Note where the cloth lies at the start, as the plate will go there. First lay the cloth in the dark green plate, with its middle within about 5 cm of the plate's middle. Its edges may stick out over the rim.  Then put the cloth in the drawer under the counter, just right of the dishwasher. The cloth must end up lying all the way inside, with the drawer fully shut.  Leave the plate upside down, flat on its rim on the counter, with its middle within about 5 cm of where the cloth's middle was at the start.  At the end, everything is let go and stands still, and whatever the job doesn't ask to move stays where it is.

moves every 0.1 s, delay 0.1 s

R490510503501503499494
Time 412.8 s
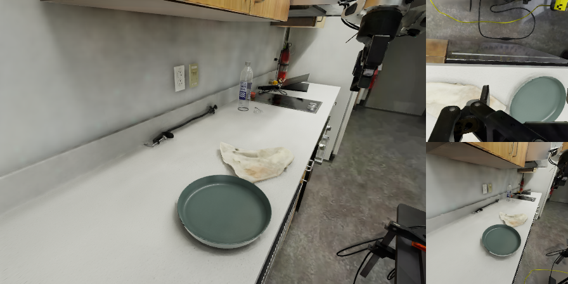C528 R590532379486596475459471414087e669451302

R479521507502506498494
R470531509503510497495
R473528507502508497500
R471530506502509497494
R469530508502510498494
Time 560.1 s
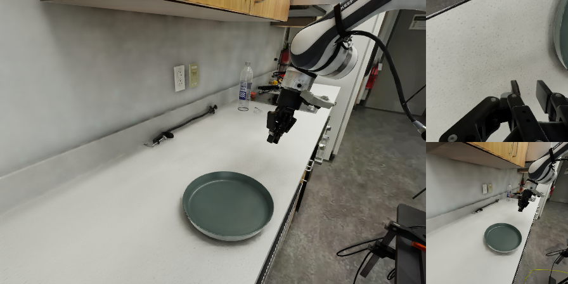C528 R549581406474594481426467441027e630463335

R480504478496478500506
R484504481496480500500
R483508480497480500500
R485511480497481500500
R489513482497482499500
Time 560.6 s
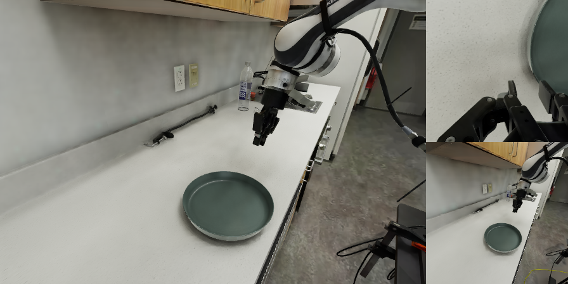C528 R536581398476594475441466427033e625466336

R496519485497486499500
R503522489497490499500
R509523492497493498500
R511522494497494499500
R511519495498495499500
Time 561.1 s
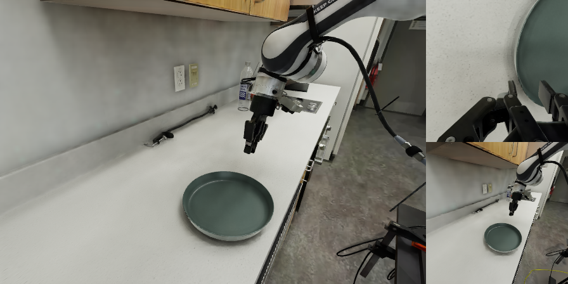C528 R532586394479594472446465423033e622469338

R511517496498496499500
R510515496499496500500
R510515497499496500500
R509515497499496500500
R510514497499496500500
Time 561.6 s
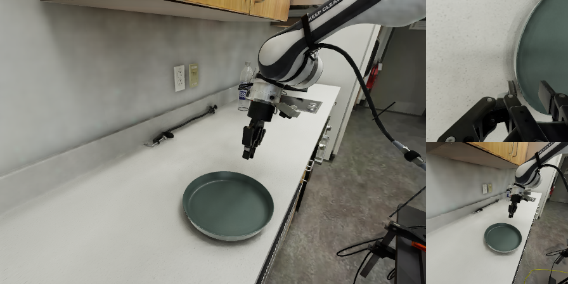C528 R531589393480593471447464423033e620471339

R511512499499497500500
R512510500
R513508500
R513507500
R513507500
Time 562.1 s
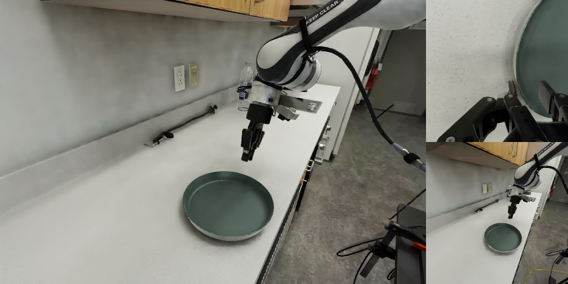C528 R530590392480593470449464422033e620471339

R513507500
R512505500
R510503499
R506500498
R502498497
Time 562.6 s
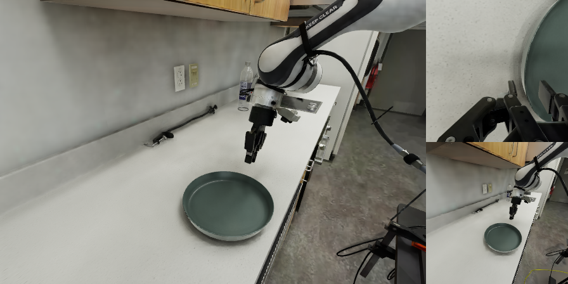C528 R533593393481593470450464421033e620472340

R500497496
R500496497
R500496497
R500496498
R500497498
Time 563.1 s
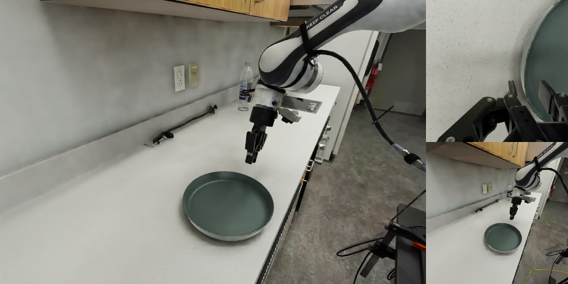C528 R533592393480593469450464422033e620471340

R500499498
hold
hold
hold
hold
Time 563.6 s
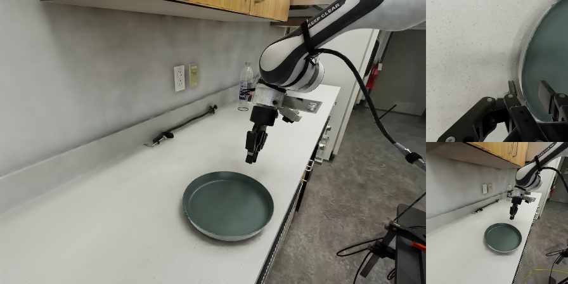C528 R534592391481593469450463422033e620471339

hold
R497512497
R495522493
R494529492
R492531493
R492529495
R491525498
R492520499
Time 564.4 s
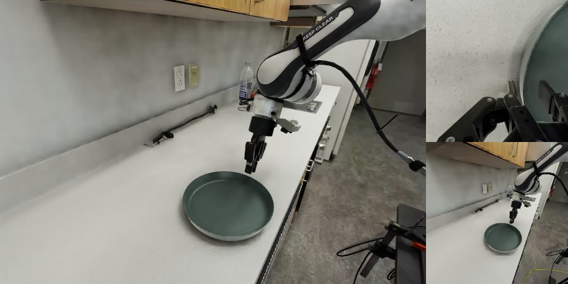C528 R533600388481593469449464422033e618473340

R492517500
R492515500
R492515500
R492515500
R492514499
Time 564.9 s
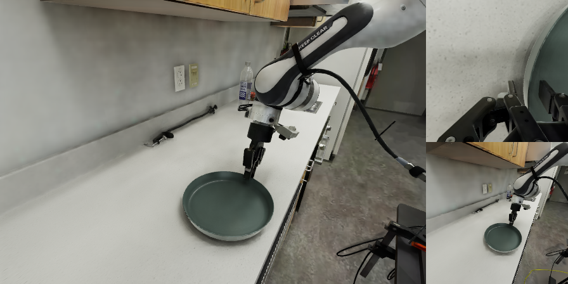C528 R532604387481593469449464422033e616475340

R492511500
R493509501
R493507501
R493506502
R493506502
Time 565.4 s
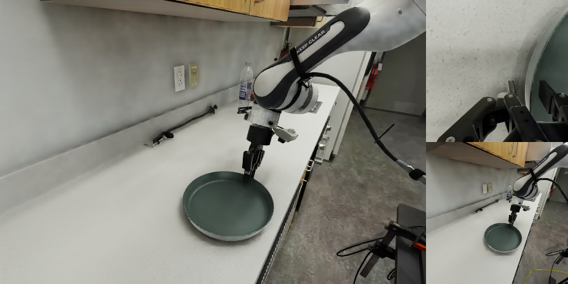C528 R532606387482593469449464422033e615476341

R493506502
R494505501
R496504502
R497502503
R498500503
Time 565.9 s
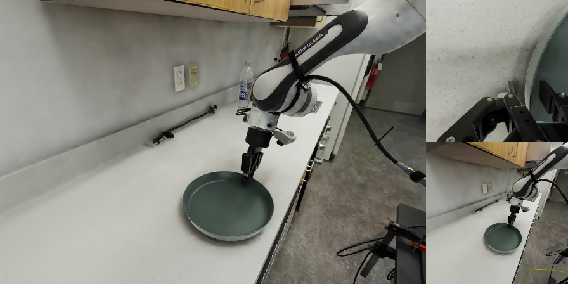C528 R531607386481593470449464422033e615476341

R498498503
R498498502
hold
hold
hold
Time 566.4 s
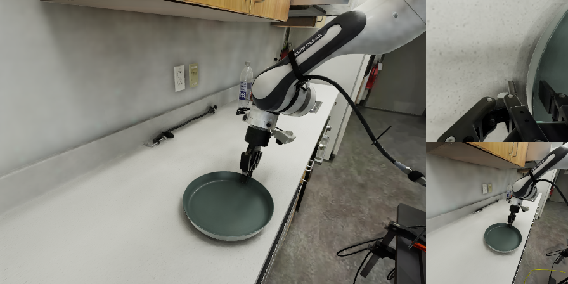C528 R530607387480593470450464422033e615477342

R501500498
hold
hold
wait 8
R501499501501500500467
R501499501501500500467
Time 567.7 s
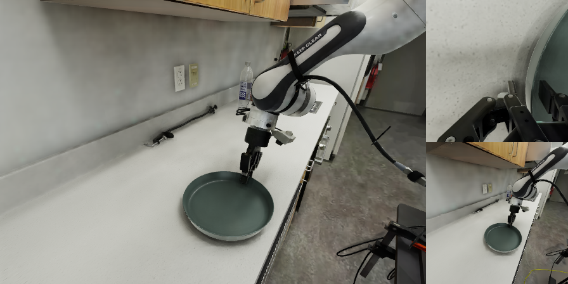C528 R530607387480593469450464422030e615477342

R501500501501500500470
R501500501501500500480
R501500501501500500489
hold
hold
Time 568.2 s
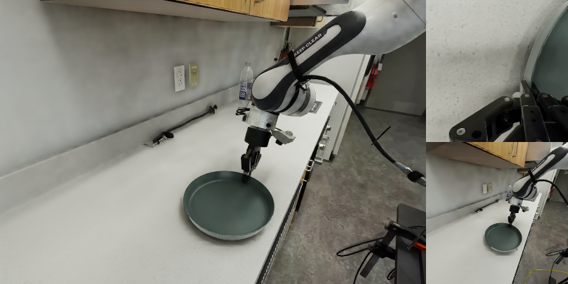C528 R530607387480593469450464422003e615476341

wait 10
R502479502507500495496
R504457506513500491496
R505442508518500487496
R507434506520502486496
R510437504520503485496
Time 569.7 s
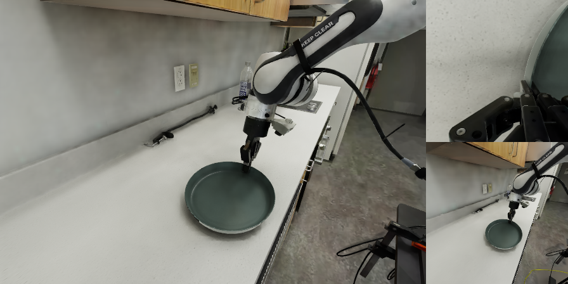C528 R530592392490599490449486415003e617470333

R515444505520503484496
R518451508520503483496
R518455511520504483496
R518458513520504484496
R517458516520504484496
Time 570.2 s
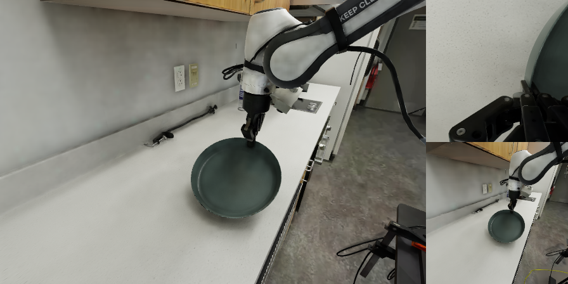C528 R534574396508598518450520416003e620464323

R516459519521505484496
R515459521522505484496
R513462522522505484496
R512463523523505484496
R512465524523504484496
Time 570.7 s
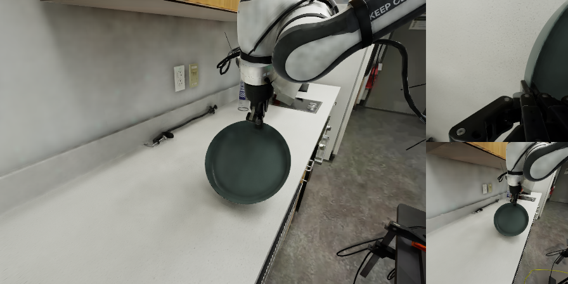C528 R540561402525587543456550425003e621462318

R511467525524504484496
R510468526524504485496
R509470526525505485496
R508473527525505485496
R507475527526505485496
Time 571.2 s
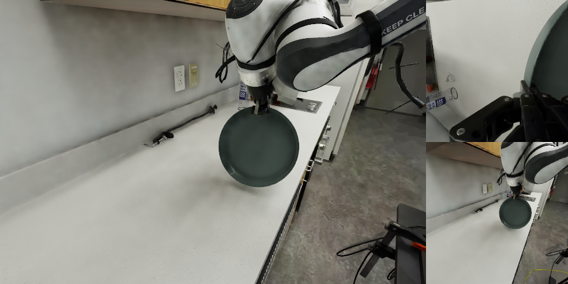C528 R545552409538568563466573441003e619463315

R506479526526504485496
R506481525527504485496
R505484524527504485496
R504486523527504485496
R502492521528503486496
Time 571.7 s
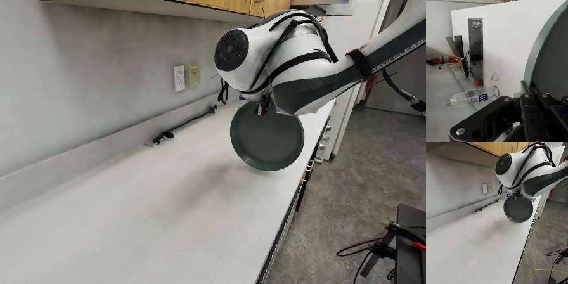C528 R549548416548540578482592464003e612467314

R501496520528503486496
R500503518529503486496
R499508517529502486496
R495504513523502490496
R493504510521502491496
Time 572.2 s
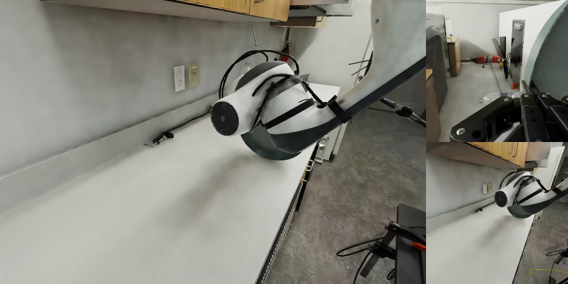C528 R553552422552507585500600492003e601477313

R492503508518502493496
R493505507517501494496
R494506507516501494496
R494504506514501496496
R494505504512501497496
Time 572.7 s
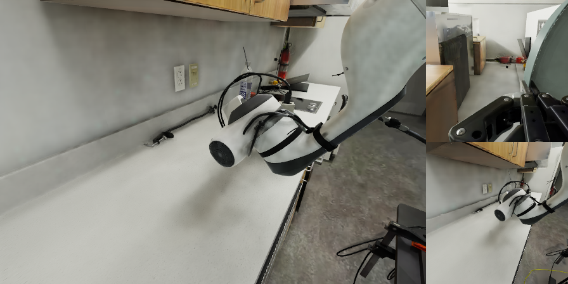C528 R553555423553492585507600504003e594484312

R493505504510501498496
R493506503509501499496
R493508503509501499496
R494507503508501500496
R494506502507500500496
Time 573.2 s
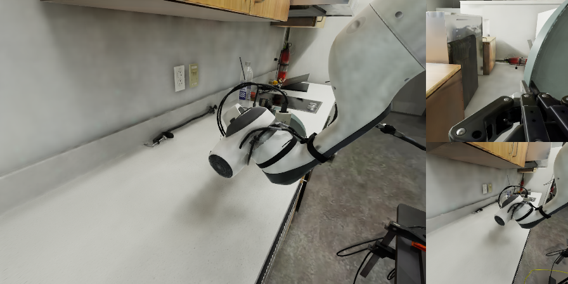C528 R553556424552486584510599510003e591489312

R495504502506500501496
R495503502505500501496
R495503502504500502496
R495503502504501502496
R495503502504501501496
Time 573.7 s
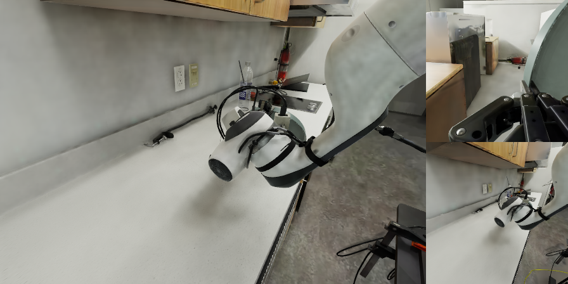C528 R552557424552485584510599512003e590491312

R497502502503501501496
R498501501
hold
hold
R501498498
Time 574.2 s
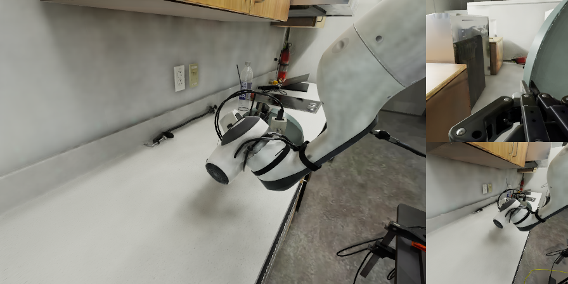C528 R551558425553482583510598515003e588494313

R501499498
R501499498
R501499498
R500496497499500500514
R500493497499500500511
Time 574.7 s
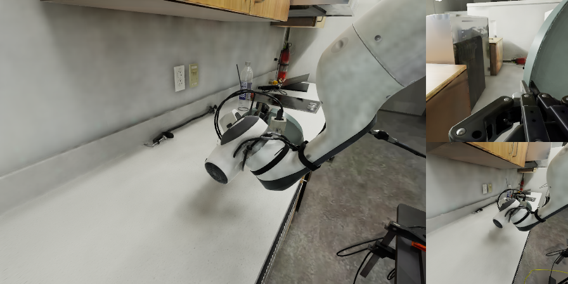C528 R551558425553482583509598515004e588494313

R494498488498500500519
R488504480497500501510
R483515472494500502517
R481523466492501504510
R486518473493501503509
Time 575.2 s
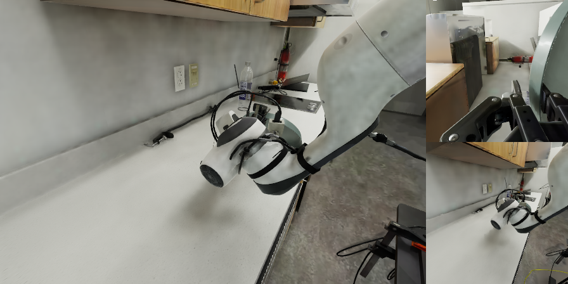C528 R547561418553488584506599511032e588493312

R487522476491501504509
R487527478489501505508
R489527482490501505506
R487534484487500506507
R486541486485499508507
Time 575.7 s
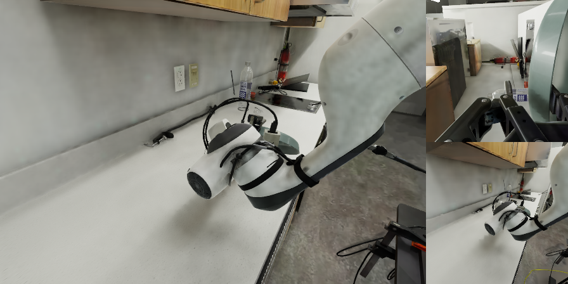C528 R542569408554500584499600501041e588494310

R488538490485499507507
R490542492484499508506
R491545493483499509506
R493538495485500508500
R495536497485500508505
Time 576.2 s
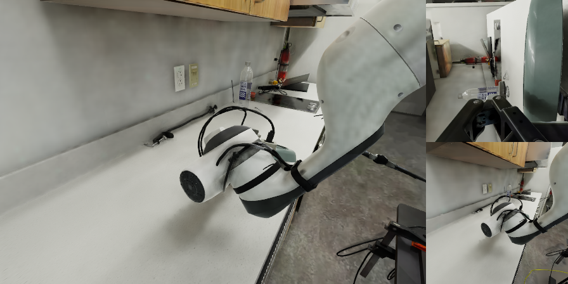C528 R539584404553520583488598484054e588494312

R496534498486500508505
R497533498486499508500
R498525499489499506500
R500521499490499505500
R501519498491499504500
